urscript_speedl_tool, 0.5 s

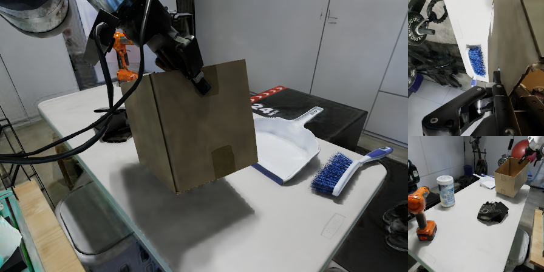R -8 155 412, 61 79 1, -49 37 79, 5. Camera 437, -1 53 85, 100 3 0

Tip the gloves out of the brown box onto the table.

speedl(in_tool([0.063, -0.010, 0.096, -0.37, 0.00, 0.24]), a=5)
rq_move(255)
